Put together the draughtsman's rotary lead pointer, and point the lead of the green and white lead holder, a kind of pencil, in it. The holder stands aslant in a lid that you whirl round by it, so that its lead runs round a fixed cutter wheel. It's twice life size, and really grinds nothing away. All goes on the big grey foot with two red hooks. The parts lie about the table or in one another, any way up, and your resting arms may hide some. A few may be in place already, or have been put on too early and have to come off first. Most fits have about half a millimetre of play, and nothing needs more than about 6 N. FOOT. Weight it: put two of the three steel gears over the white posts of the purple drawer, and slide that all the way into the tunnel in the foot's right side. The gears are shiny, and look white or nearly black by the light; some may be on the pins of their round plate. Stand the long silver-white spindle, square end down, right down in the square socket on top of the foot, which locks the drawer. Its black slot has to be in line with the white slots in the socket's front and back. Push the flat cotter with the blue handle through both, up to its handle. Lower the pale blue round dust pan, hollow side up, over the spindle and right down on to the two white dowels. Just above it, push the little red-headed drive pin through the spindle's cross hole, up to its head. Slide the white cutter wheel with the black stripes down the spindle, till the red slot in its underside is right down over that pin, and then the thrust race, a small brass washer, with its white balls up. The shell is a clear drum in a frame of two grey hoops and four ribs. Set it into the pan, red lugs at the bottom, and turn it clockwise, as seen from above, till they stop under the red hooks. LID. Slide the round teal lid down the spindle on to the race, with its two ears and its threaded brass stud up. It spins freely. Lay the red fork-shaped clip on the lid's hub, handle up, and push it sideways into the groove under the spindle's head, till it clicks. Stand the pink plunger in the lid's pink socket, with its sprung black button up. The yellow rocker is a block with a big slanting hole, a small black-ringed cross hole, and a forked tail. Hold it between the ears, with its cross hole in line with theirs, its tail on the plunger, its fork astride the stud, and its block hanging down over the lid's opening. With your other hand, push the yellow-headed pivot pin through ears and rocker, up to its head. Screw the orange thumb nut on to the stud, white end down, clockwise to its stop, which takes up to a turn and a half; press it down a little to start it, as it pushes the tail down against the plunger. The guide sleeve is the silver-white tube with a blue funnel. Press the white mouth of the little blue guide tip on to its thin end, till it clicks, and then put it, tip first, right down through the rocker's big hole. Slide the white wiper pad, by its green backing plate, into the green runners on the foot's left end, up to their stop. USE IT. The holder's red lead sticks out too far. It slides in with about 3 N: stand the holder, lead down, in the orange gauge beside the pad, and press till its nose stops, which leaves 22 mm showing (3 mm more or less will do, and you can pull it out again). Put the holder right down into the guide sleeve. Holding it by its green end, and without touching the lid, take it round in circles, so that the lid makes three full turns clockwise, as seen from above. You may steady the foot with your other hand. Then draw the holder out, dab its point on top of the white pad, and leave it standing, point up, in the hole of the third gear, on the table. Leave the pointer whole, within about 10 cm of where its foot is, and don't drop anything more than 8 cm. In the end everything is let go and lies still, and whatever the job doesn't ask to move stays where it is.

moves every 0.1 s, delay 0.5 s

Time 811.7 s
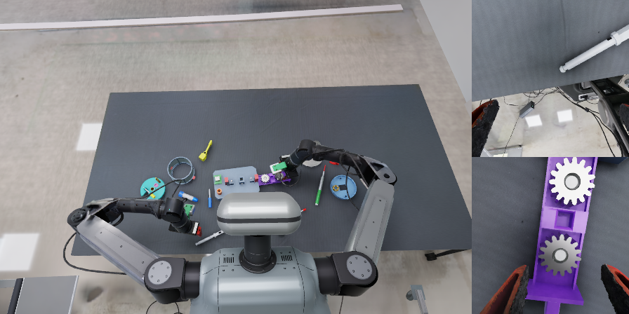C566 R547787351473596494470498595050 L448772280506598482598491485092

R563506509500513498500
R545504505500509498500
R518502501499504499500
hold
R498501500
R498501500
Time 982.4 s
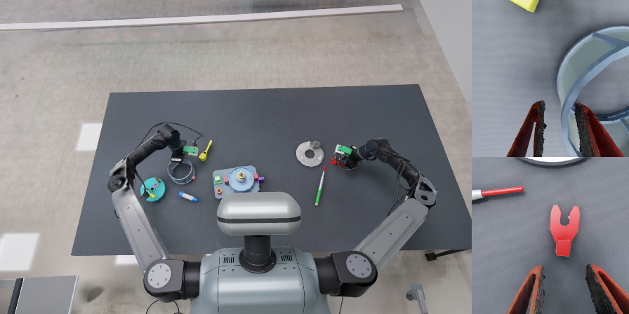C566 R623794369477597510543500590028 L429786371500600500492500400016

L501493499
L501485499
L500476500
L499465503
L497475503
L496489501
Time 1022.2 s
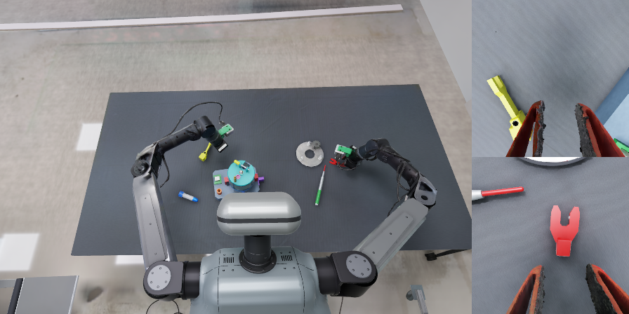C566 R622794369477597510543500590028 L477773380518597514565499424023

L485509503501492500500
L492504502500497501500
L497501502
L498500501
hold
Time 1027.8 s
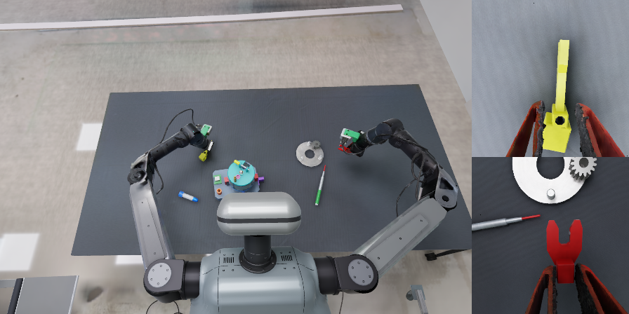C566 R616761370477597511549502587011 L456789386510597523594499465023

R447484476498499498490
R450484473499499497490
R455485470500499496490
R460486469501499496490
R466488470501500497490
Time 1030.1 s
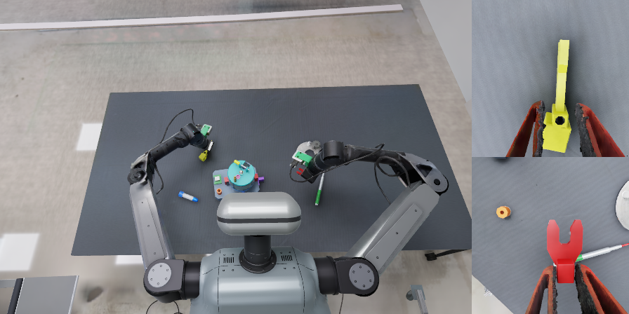C566 R564746336488599508560501580011 L456789386510597523594499465023

R413522482501500505490
R427517479500499506490
R451511482500499504490
R477506489
R493503496
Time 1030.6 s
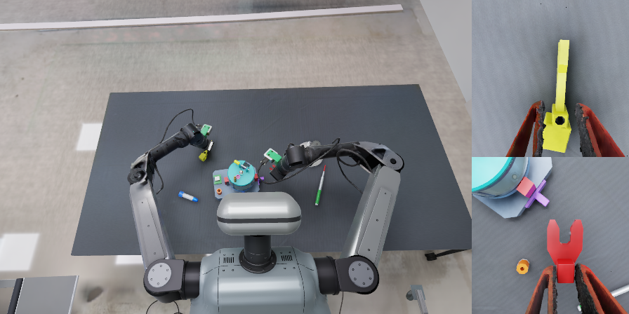C566 R535755341488598517570496571011 L456789386510597523594499465023

hold
R501502501
R501502501
R501501501
hold
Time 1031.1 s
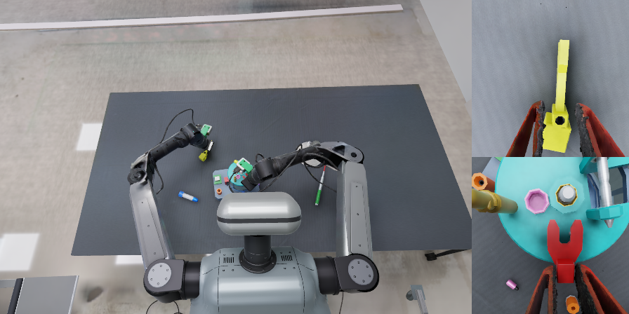C566 R510760334482597518571500571011 L456789386510597523594499465023

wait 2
R499500500
R498501501
R498501502500499500490
R498501502
R497501501
R497501501
R497501501
R497501502
R497501501
R496501501
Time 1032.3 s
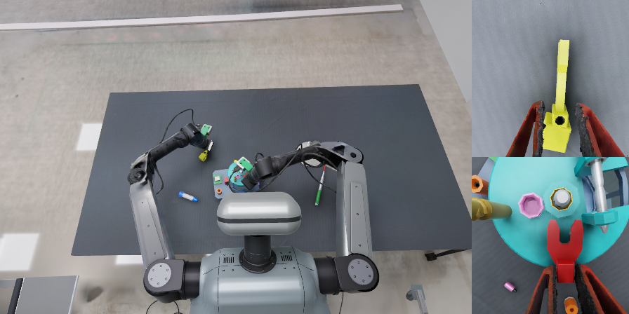C566 R510761335482597518571500570011 L456789386510597523594499465023

R496501501
R496500501
R496500501
R496501501
R496501501
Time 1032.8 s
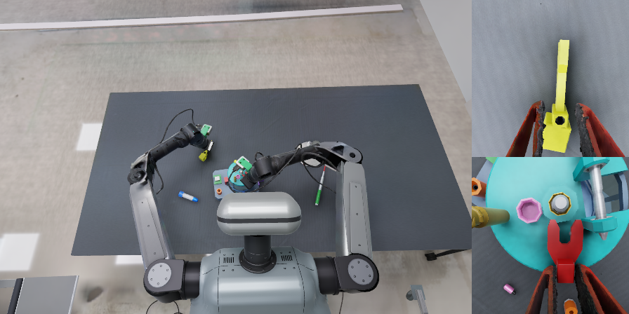C566 R510761336482597518571500570011 L456789386510597523594499465023

R496500501
R497500500
R498500500
hold
hold
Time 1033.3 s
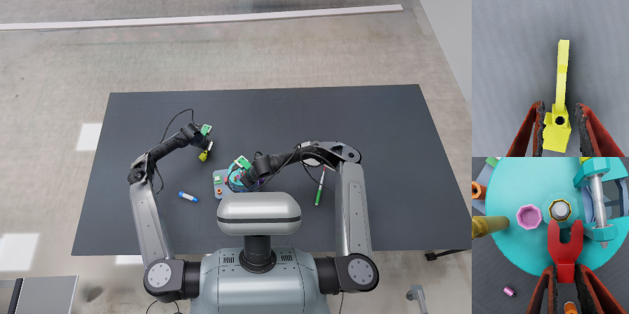C566 R509761337482597518571500570011 L456789386510597523594499465023

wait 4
R499500500
R498500501500499500490
R497500501
R498500501
R498500501
hold
R499499501
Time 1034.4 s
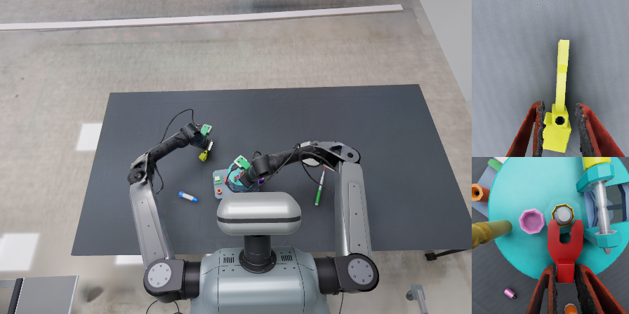C566 R508762337482597518571500571011 L456789386510597523594499465023

R498499502
R498499502
R498499502
R499499502
R498499502
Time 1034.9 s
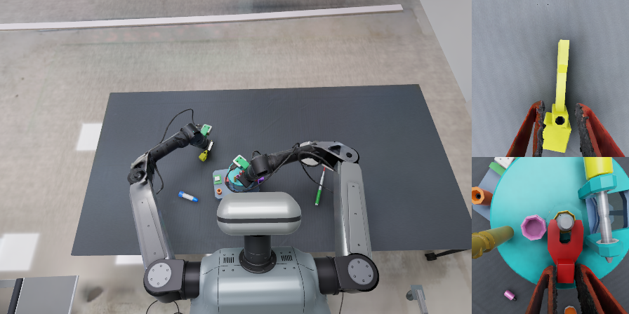C566 R507762338482597518570500571011 L456789386510597523594499465023

R498499502
R498499502
R498500502
R498500501
R498499501
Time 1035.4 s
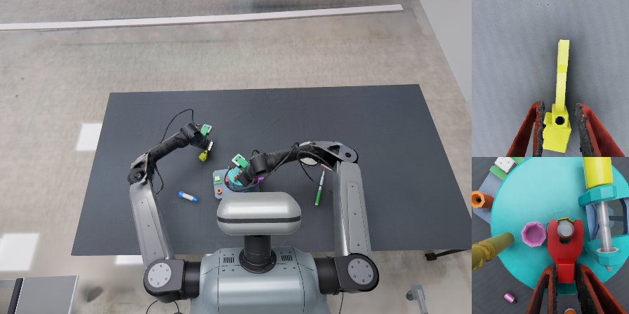C566 R506762339482597518570500571011 L456789386510597523594499465023

R499499502
R499499502
R498499502
R499499501
R499500501
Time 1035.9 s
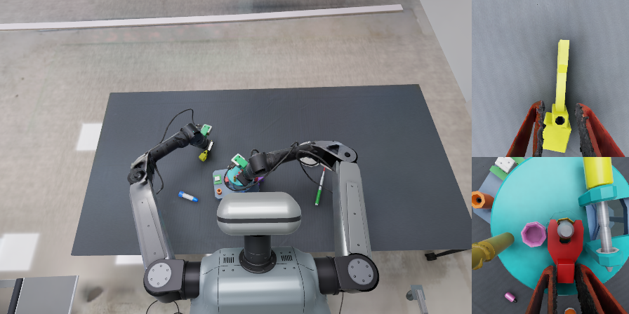C566 R506762339482597517570500571011 L456789386510597523594499465023

hold
R500500500
hold
R501500500501499500514
R501500499500499500508
R501500499500500500505
R504501497
R504501497
R504501498
R502494499
R501487499
R500478501
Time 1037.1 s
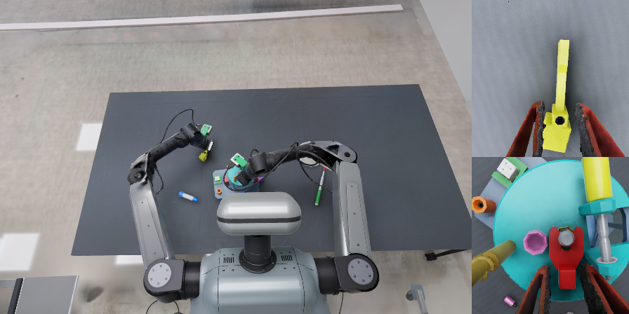C566 R505761340481596519570500572019 L456789386510597523594499465023

R500474501
R500482502497521504500
R500491502493543508500
R500498501491549509500
R500500499491548509500
R500500499491548509500
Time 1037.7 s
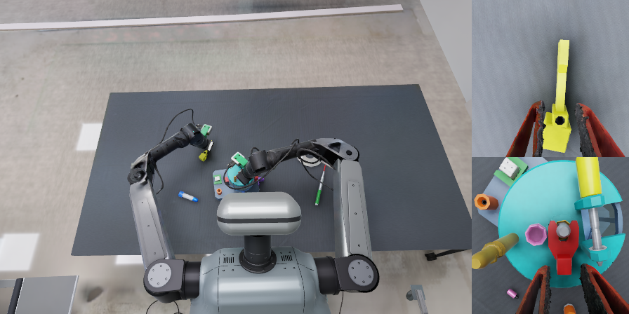C566 R505757339482597518570500571019 L456789386510597523594499465023

R500500499491548510500
R500500500491548510500
R500500499491548509500
R499501501492528501540
R497502503492506494540
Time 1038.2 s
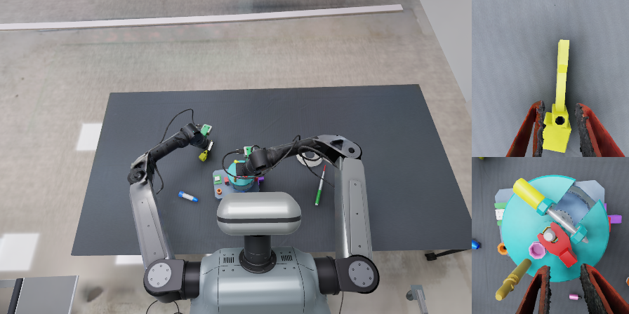C566 R505753340482597519598519499019 L456789386510597523594499465023

R494502504492500493526
R493500501496500496507
R494500501496500496500
R496500501495500494500
R495500502495500494500
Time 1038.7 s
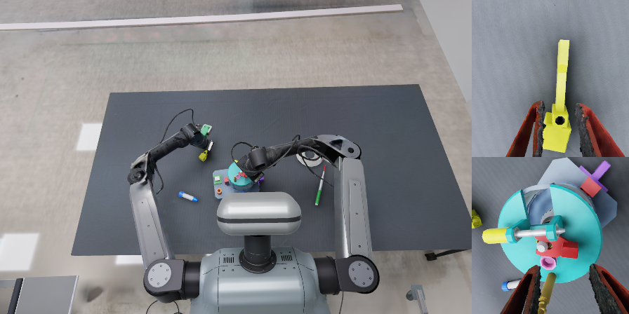C566 R506754340485598515570521432042 L456789386510597523594499465023

R494500500495500495500
R495501501496500496500
R496501500498500498500
R497502499
R499503499
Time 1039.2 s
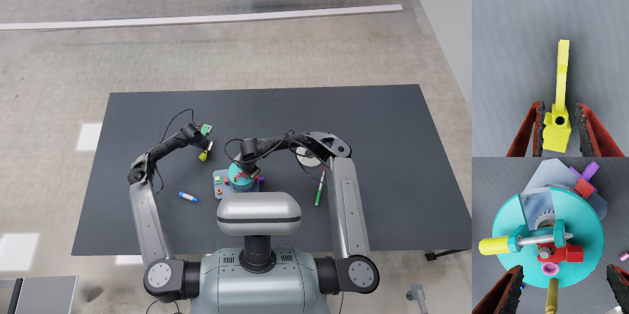C566 R504755341495600506571507430058 L456789386510597523594499465023

R499503499
R500504499499500499500
R500504499
R499504499
R499503499
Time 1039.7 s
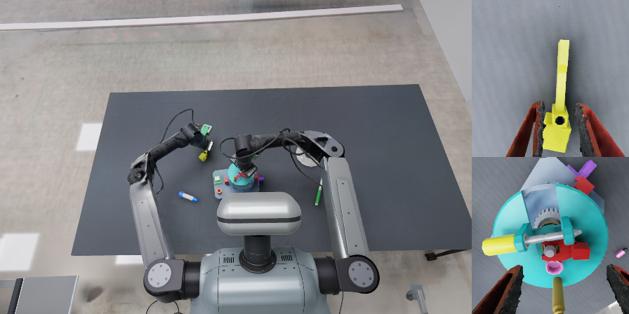C566 R503755342500600502571502430058 L456789386510597523594499465023

R499503499
R500504500
R500504500499500499500
R500503500
R499502499
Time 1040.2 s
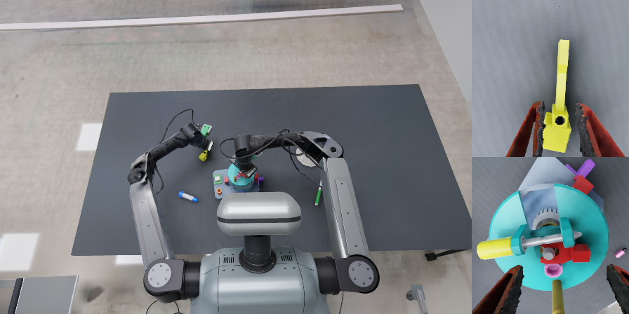C566 R503756342500600501571500430058 L456789386510597523594499465023

R499501499
hold
hold
hold
R500502499500499500500
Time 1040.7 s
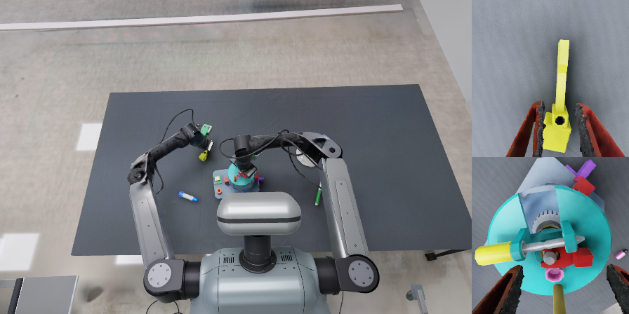C566 R503757342501600500571499430058 L456789386510597523594499465023

R501503499500498501500
R501503499
R501503500500498501500
R501503500
R502503500
R502502501500499500500
R502502501500498501500
R501503501
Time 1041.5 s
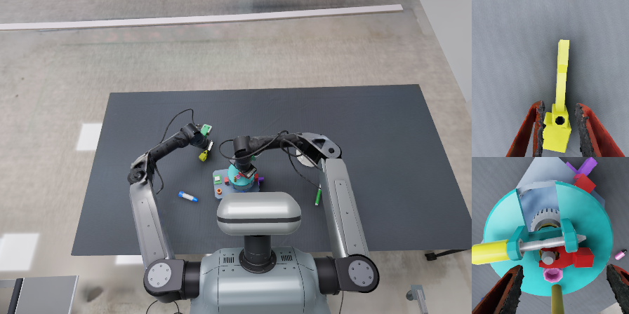C566 R502758341501600500573499431058 L456789386510597523594499465023

R502503501500499501500
R502503500
R501503500500498500500
R501503500
R501502500
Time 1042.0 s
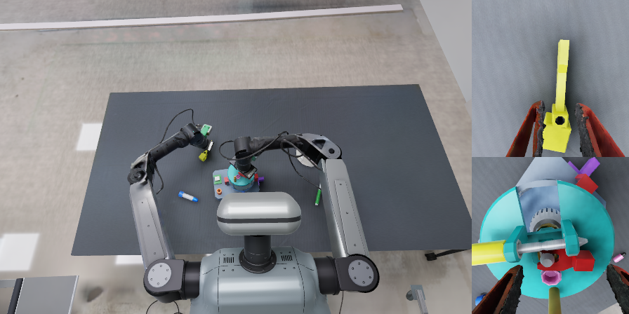C566 R503759341500600499575499434058 L456789386510597523594499465023

R501501500500500501472
R501500501500500501472
R501500501500500500484
R502500501
hold
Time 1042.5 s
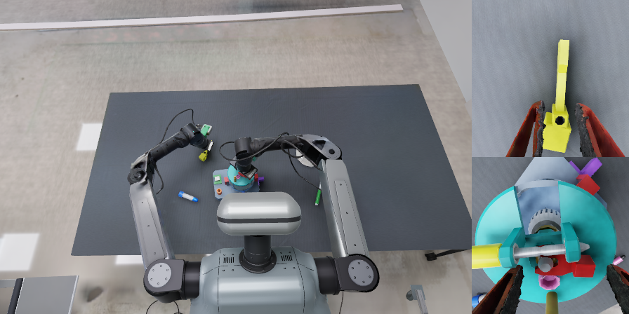C566 R503761341500600499577499436058 L456789386510597523594499465023

hold
R501500501500500500506
hold
hold
hold
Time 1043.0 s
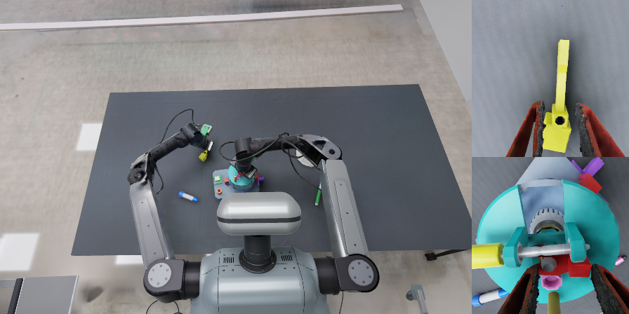C566 R503761341499600499577500436035 L456789386510597523594499465023

R501500500500500500514
R501500500500500500510
R500500500500500500505
R498500499
R498500499
R498500499
R498493499
R499486500
R499478501
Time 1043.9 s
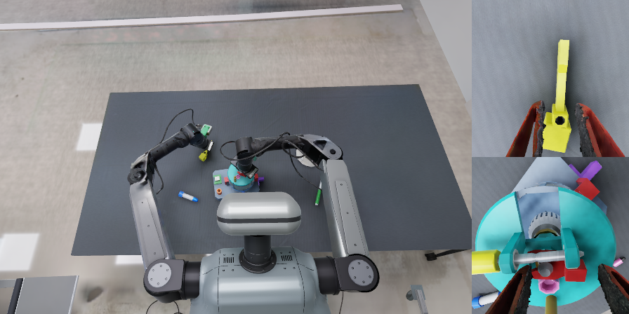C566 R504761342500600499577500436045 L456789386510597523594499465023

R499472502
R499481502
R499491502
R499497500
hold
R499499499500498501500
R501498498501494503500
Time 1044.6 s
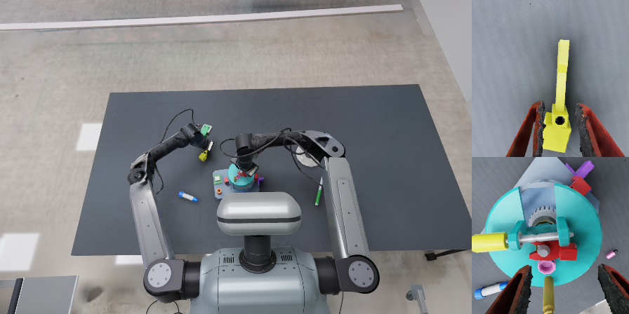C566 R504755341500600498577499436045 L456789386510597523594499465023

R503497496501488506500
R506494496502483509500
R509492496503480510500
R511489494505477512500
R512487490506474513500
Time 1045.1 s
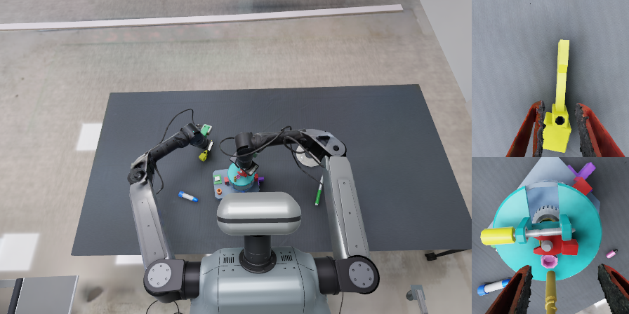C566 R503753341499600499578501438045 L456789386510597523594499465023

R514486487508473513500
R515485485509474513500
R515484482509474513500
R514484482509476513500
R513485482508480511500
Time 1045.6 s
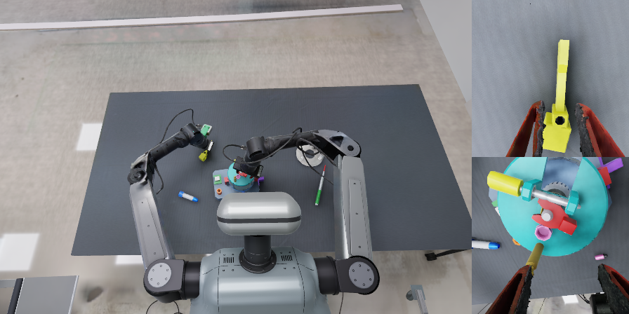C566 R504750335481598498595518473045 L456789386510597523594499465023

R511488484508483509500
R509490488507487507500
R506494494504493505500
R504497500502498502500
R502498502
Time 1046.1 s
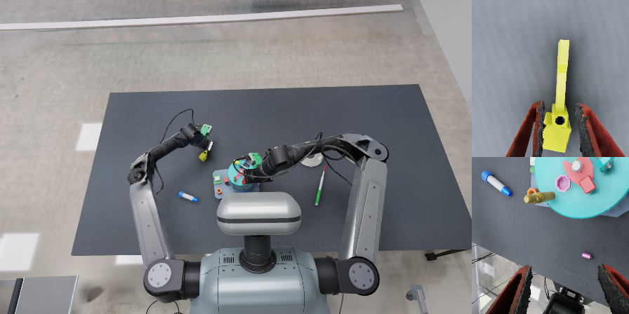C566 R508743325461592497590539521045 L456789386510597523594499465023

R501499502
hold
hold
hold
R500500501
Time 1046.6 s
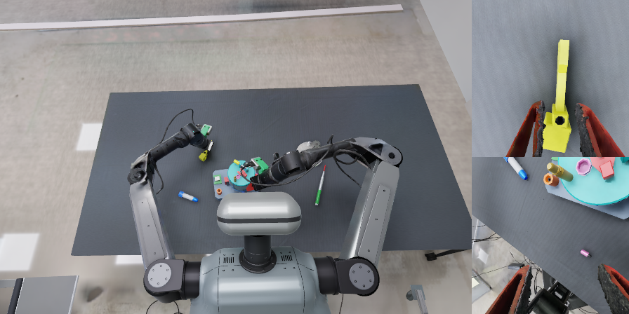C566 R511740320452588495579546541045 L456789386510597523594499465023

R499504501501498502500
R498509502502495504500
R498515501502493505500
R497520500503492506500
R497525500504491508500
R498529499504490509500
R500534498505490509500
R501537497507490509500
R503540493508489508500
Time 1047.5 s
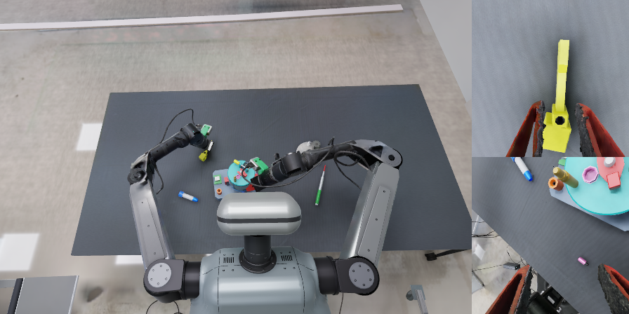C566 R510742321447585496572547551045 L456789386510597523594499465023

R505542491509489508500
R506544488509489508500
R508545485510490507500
R510545481511491506500
R511544478511490506500
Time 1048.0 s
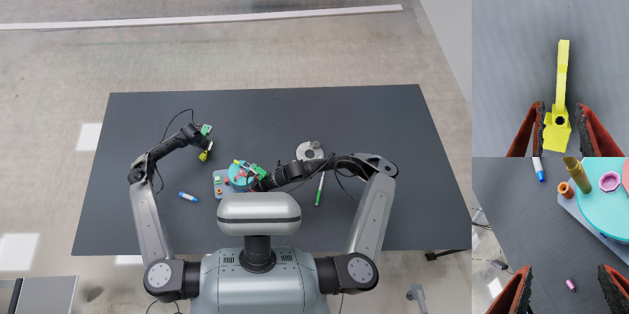C566 R508755321435576495550547573045 L456789386510597523594499465023

R513542475511490505500
R514540475511492503500
R514537473510492503500
R513533472509492502500
R513530474508494501500
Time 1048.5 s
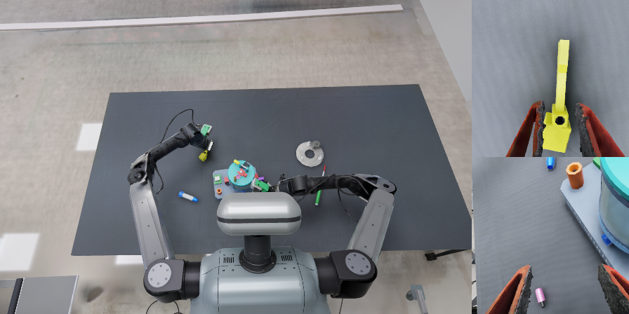C566 R511773316426567497524531592045 L456789386510597523594499465023

R510525476507495501500
R509520479506495501500
R507515483504496501500
R505511489
R503506495
